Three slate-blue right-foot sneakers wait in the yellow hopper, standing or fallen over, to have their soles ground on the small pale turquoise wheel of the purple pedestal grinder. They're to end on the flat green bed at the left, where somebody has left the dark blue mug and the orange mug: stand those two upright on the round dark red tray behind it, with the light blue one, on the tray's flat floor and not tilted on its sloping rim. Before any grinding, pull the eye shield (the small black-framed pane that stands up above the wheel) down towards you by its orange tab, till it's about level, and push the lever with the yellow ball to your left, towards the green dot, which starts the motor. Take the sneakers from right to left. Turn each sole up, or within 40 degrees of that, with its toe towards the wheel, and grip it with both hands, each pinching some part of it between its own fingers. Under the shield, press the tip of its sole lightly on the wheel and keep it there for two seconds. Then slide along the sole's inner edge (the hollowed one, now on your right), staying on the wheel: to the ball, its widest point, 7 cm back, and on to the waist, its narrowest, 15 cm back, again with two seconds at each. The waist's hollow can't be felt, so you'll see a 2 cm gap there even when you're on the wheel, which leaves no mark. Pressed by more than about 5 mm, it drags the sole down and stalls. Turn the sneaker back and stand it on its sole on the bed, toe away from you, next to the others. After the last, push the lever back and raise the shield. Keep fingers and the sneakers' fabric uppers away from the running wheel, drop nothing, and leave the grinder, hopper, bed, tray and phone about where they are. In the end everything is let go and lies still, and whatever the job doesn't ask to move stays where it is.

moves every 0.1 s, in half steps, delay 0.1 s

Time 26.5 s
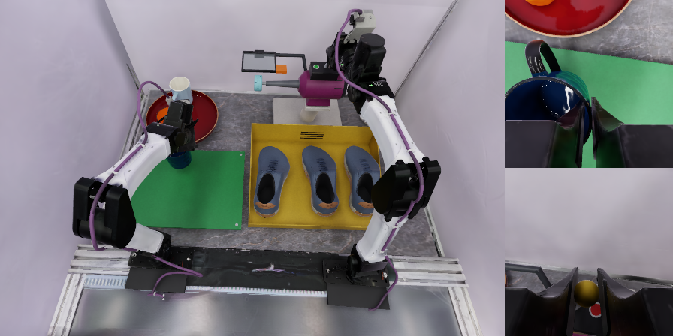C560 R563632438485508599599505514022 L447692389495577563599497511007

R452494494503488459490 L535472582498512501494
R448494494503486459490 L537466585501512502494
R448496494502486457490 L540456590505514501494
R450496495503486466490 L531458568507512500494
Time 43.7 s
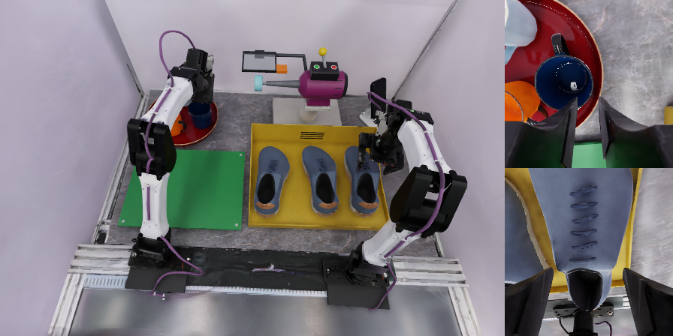C560 R603696366503599516598500482082 L457690438508577563599498490025

R500518504
R500520507
R499520510
R499520510
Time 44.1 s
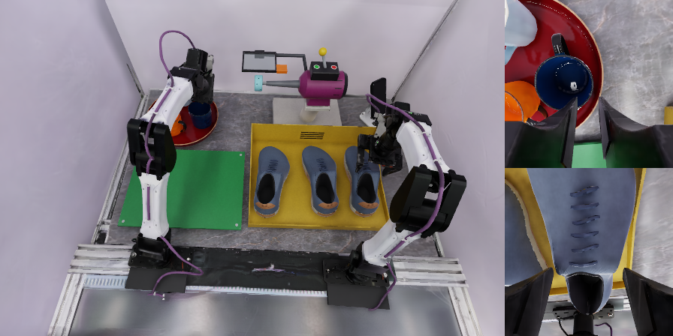C560 R602698366503599516598500482082 L457690438508577563599498490025

R498520508
R500522507
R499522510
R498520508
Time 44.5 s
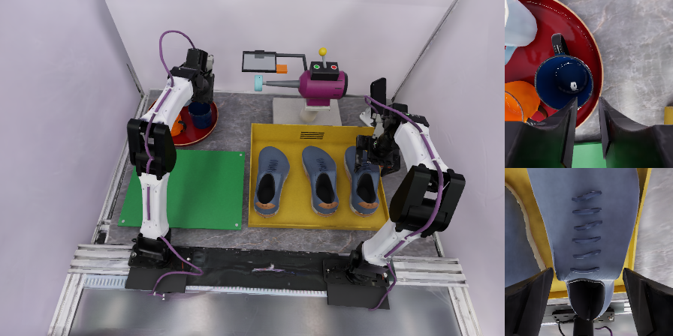C560 R602700366503599517599500483082 L457690438508577563599498490025

R498518508
R499514505
R500512504498500501460
R500512504498500501460
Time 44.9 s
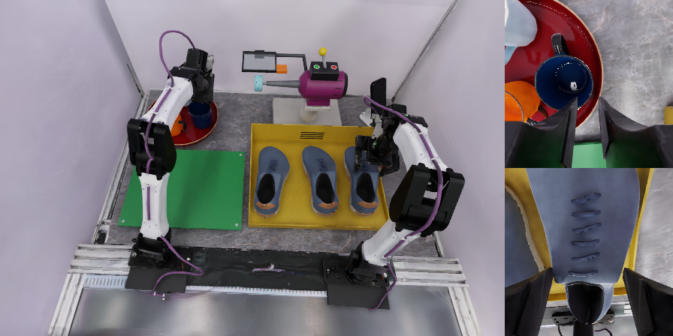C560 R602701367503598517599500483081 L457690438508577563599498490025

R499512503498500501460
R499510503498500501460
R499510503498502501460
R499510503498502501460
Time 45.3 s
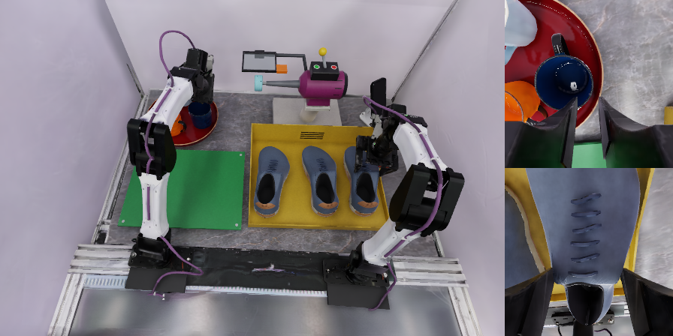C560 R602701367503598517599500483077 L457690438508577563599498490025

R499510503
R499510503
R499510503
R499510503
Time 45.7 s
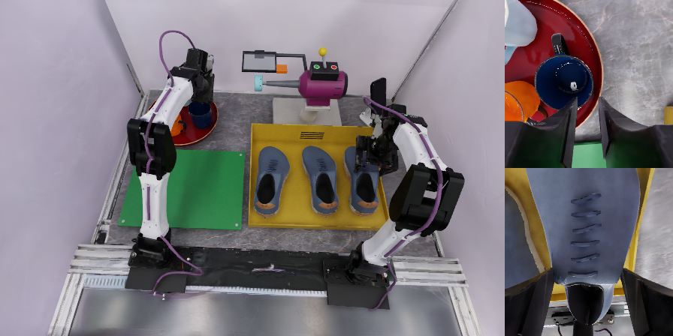C560 R602701367503598517599500483077 L457690438508577563599498490025

R499510503
R500510504
R500510504
R500510504
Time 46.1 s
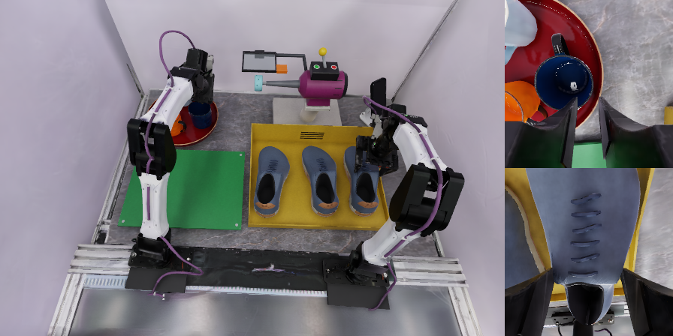C560 R602701367503598517599500483077 L457690438508577563599498490025

R500510504
R500508504
R500510504
R500510504
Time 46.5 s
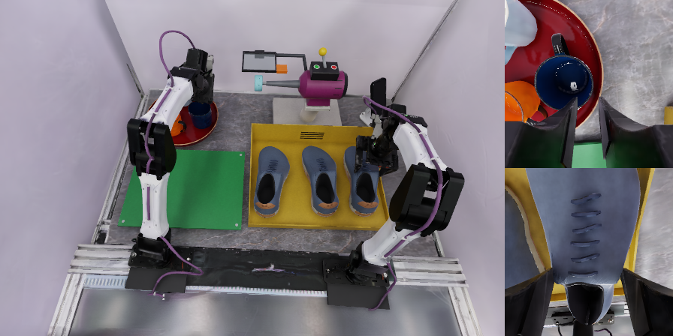C560 R602701367503598517599500483077 L457690438508577563599498490025

R500508504
R500510504
R500508504
R500508504
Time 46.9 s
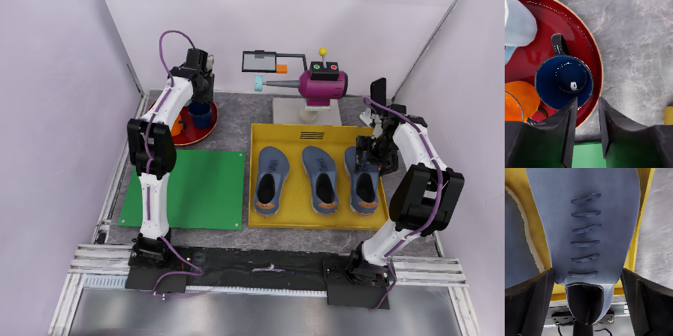C560 R602701367503598517599500483077 L457690438508577563599498490025

R500510504
R500508504
R500508504
R500510504
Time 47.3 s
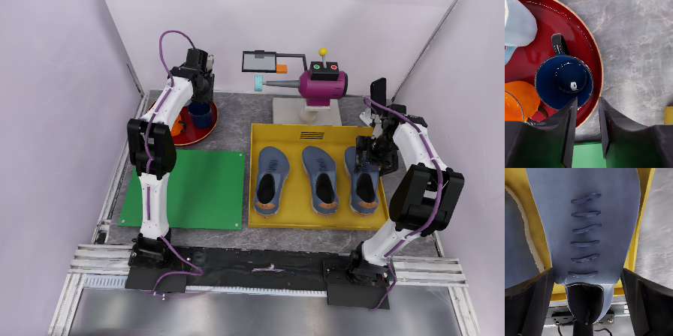C560 R602701367503598517599500483077 L457690438508577563599498490025

R500508504
R500508504
R500508504
R500508504
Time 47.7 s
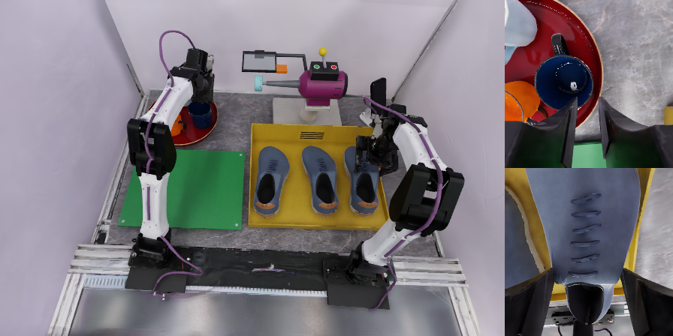C560 R602701367503598517599500483077 L457690438508577563599498490025

R500508504
R500508504
R500508504
R500510504
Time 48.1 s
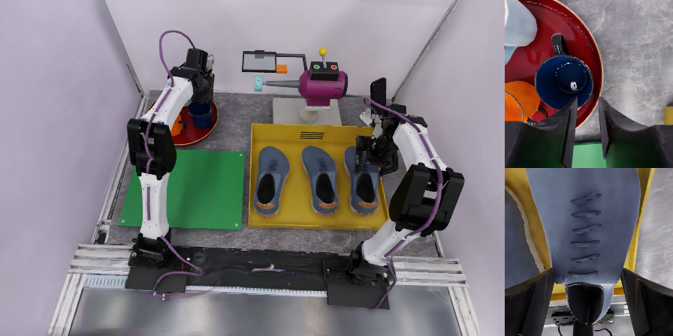C560 R602701367503599517599500483077 L457690438508577563599498490025

R500508504
R500508504
R500508504
R500508504
R500508504
R500508504
R500508504
R500510504
R500508504
R500508504
R500508504
R500508504
R500508504
R500508504
R500508504
R500508504
R500508504
R500508504
R500508504
R500508504
R500508504
R500508504
R500508504
R500508504
R500508504
R500508504
R500508504
R500508504
R500508504
R500508504
R500508504
R500508504
R500508504
R500508504
R500508504
R500508504
R500508504
R500508504
R500508504
R500508504
R500508504
R500508504
R500508504
R500510504
R500508504
R500508504
R500508504
R500508504
R500508504
R500508504
R500508504
R500508504
R500508504
R500508504
R500508504
R500508504
R500508504
R500508504
R500508504
R500508504
R500508504
R500508504
R500508504
R500508504
R500508504
R500508504
R500508504
R500508504
R500508504
R501508506
R500492504
R500474504
R500448504
R500422504
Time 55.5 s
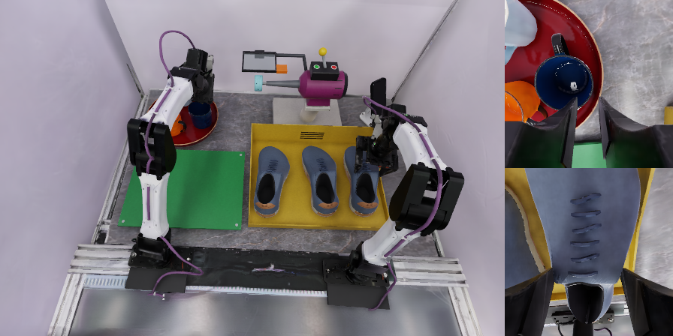C560 R602701367503599516599500483077 L457690438508577563599498490025

R497396502503498498490 L499500494499498498500
R495378499507494496490 L498500489496496498500
R483380491506482490490 L498500469490488494500
R475390482505470485490 L495498449482480490500
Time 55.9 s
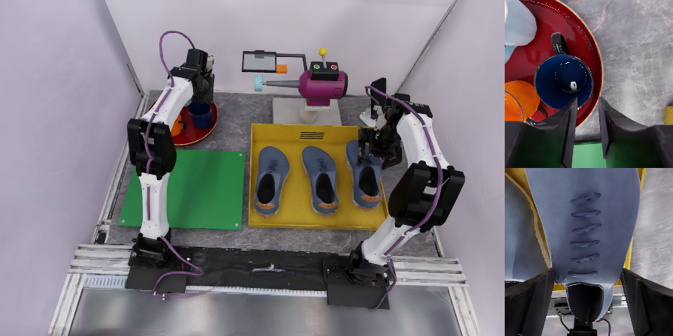C560 R601692369503599516599500485077 L457690437508578563600497491025

R471400475504458479490 L492500428476474486500
R472402472506452475490 L490492416471468487500
R476396472511450472490 L488482409473466486540
R479390476518450471490 L490476408473464486540
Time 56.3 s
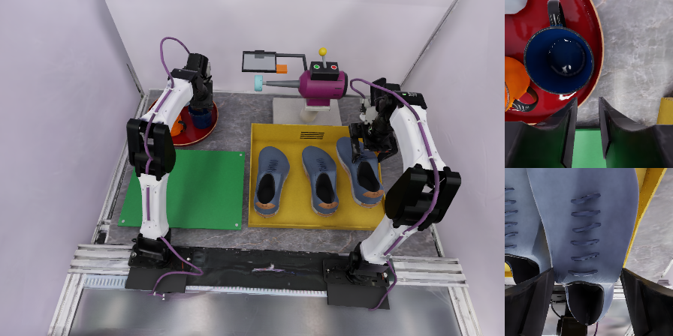C560 R594684369503599515600496505076 L457694430506584554600492502030

R477390477520448472490 L489480407472464484540
R474396476521448473460 L489488407470462485521
R469416474515448475462 L491496406468462484516
R467428475514448476466 L495500405466464485506
